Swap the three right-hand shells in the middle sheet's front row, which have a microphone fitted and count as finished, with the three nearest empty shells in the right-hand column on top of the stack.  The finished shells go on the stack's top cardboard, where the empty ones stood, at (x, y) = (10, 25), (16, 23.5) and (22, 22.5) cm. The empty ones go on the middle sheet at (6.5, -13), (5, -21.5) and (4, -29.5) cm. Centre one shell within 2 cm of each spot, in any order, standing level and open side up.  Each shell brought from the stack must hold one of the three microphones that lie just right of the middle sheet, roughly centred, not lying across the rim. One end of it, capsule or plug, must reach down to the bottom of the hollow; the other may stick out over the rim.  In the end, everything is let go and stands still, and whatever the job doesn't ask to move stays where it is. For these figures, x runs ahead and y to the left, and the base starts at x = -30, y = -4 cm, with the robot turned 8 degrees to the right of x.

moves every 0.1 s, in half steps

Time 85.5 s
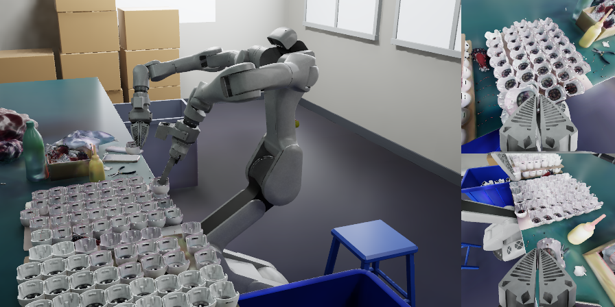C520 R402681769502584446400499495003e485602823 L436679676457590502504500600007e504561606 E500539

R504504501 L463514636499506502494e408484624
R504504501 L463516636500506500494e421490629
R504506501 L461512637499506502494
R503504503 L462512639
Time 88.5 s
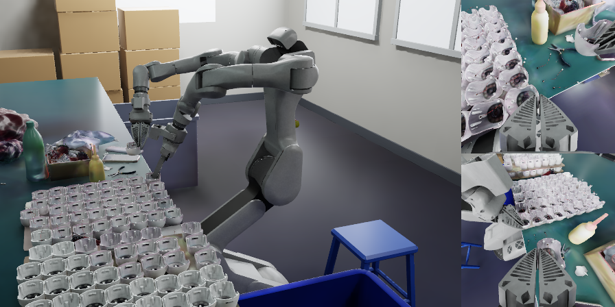C520 R402681769502584446400500495003e485604823 L420702739457590503509500600007e486575673 E500539

L501516504
L501508503
hold
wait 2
L499502502499502502518
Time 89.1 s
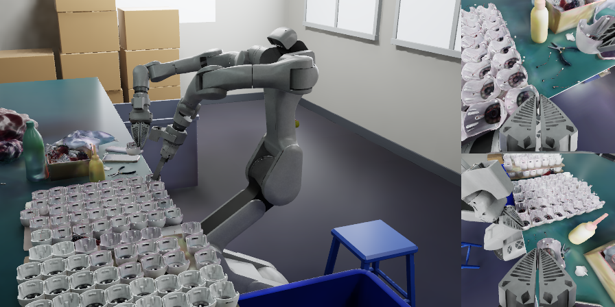C520 R402681769502584446400500495003e485604823 L420703739457590504509500600007e486576674 E500539

L500502500500500500518
L502500501500500500515
hold
hold
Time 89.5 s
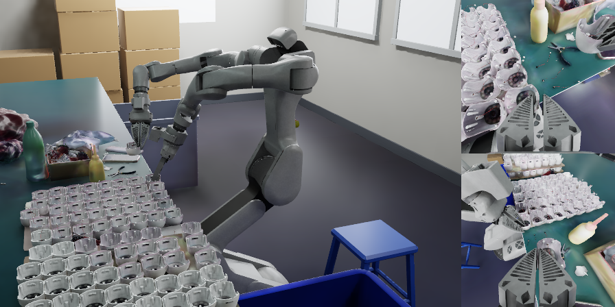C520 R402681769502584446400500495003e485604823 L420704739457590504509500600023e486576674 E500539

hold
hold
L500486500
L500470500
L499440497
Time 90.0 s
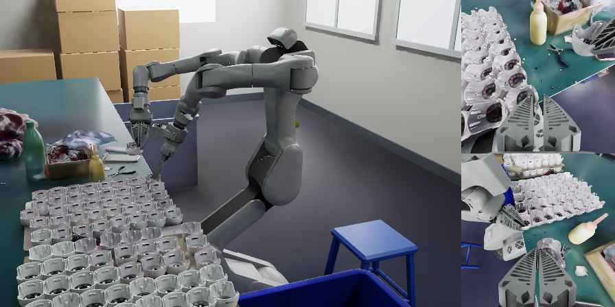C520 R402681769502584446400500495003e485604823 L421699740457590504509500600023e486573672 E500539

L498420495
L502418465500508500500
L509424433499516497500
R504498484 L513448400497520497500
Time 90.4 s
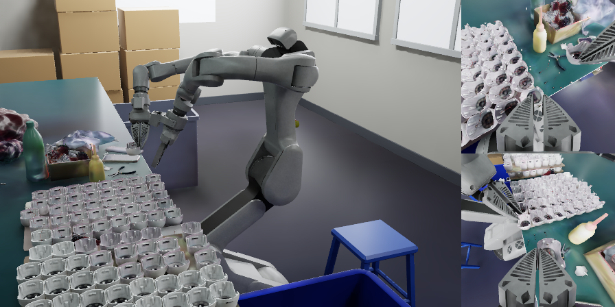C520 R402681768503584446400500495003e485604823 L423685732458591507516500599023e485561660 E500539

R507498469 L513470381499524496500
R514494433500496500497 L516484369498528495500
R522490404 L517484366498528495500e532440395
R526486377497494501497 L521484367497526497500e541448398
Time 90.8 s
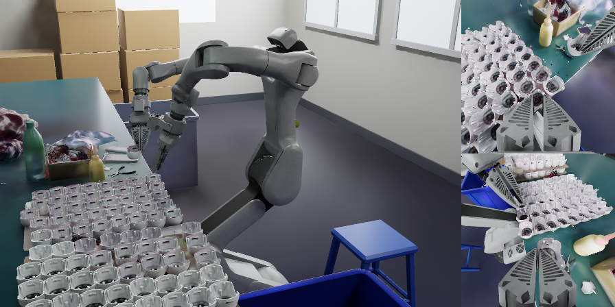C520 R405681757504584447400500494003e485604823 L426682712463592514534499594023e489551640 E500539

R528486363497492501497e480540474 L518480368497526497500
R527486356497492501497e472552460 L522484370498526495500
R538490350496492499497 L521484365498526495500
R531484352496490501497 L523484368498526495500
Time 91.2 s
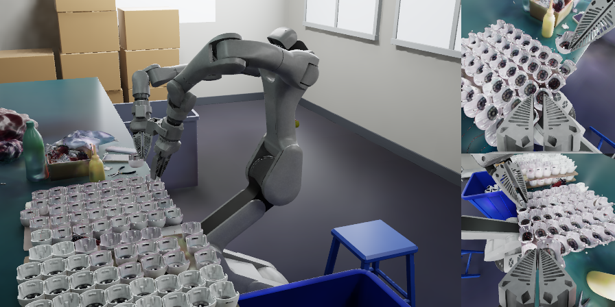C520 R413680727507584447401501488003e479613815 L430679684469593520554500584023e500544620 E500539

R524478351497490503497 L523484368496526494500e563496414
R525476349497492503497 L524486368495526496500e564504417
R528474348496492501497e444516426 L527490367498524495500
R528474348496492501497e443506422 L529490368498524495500
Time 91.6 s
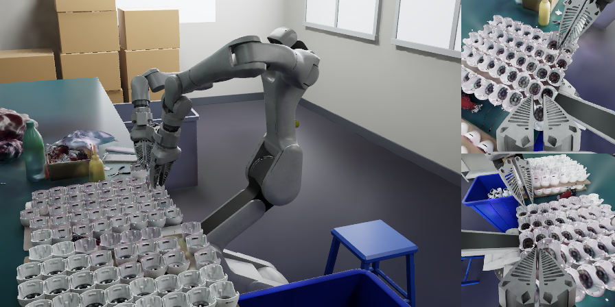C520 R420679699511584447401502483003e470620801 L435677658476594524571500570023e512544606 E500539

R519464349494492504497 L524486368495524496500
R522468351494492504497 L520486369495524496500
R529476351497492503497 L516484374497524497500e551512459
R527478355497492501497e455490394 L514486375498524499500e548518462
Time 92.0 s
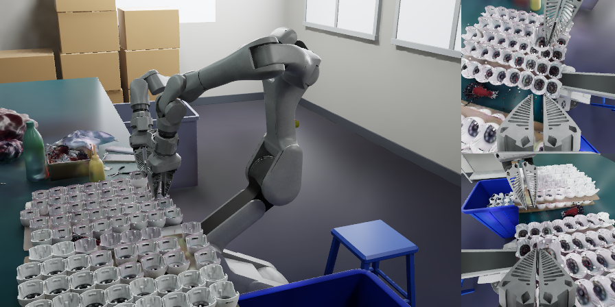C520 R426676671513583446402501478003e461622782 L440675632484596524584500555023e522544598 E500539

R527478355497492501497e461482392 L518496375499524497500
R517474376497492503497 L519496373498526499500
R519478394497494501497 L516494374496526501500
R511486428 L517498376496524499500
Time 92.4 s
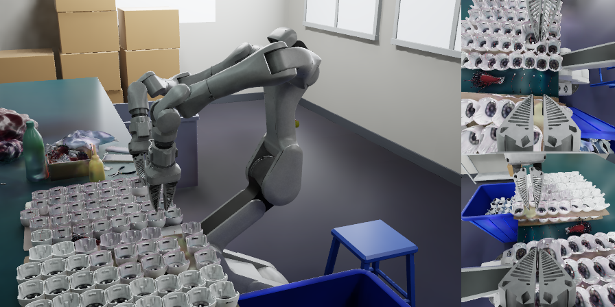C520 R430674649515583446403501474003e456620764 L444674608490597524593500537023e527547594 E500539

R510490450497496501497 L518502379496524499500e501534485
R502496477e491486488 L519508396496522499500e495534490
R499496491e491486501 L517510417498516499500
R494492498 L512506443498512499500
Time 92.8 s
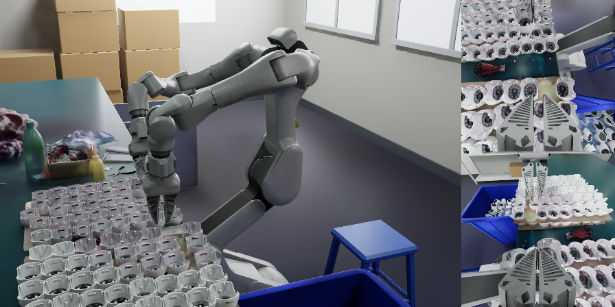C520 R431673645516582445404500473003e455618761 L447675589494597523597501524023e526552592 E500539

R496496499 L508504460498508499500
L503502480
L501502492
hold
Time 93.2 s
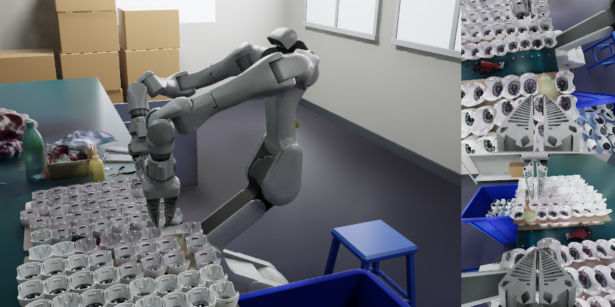C520 R431673645516582445404500473003e455618761 L448675586494597523598501521023e525554592 E500539

hold
hold
L499500496
hold
hold
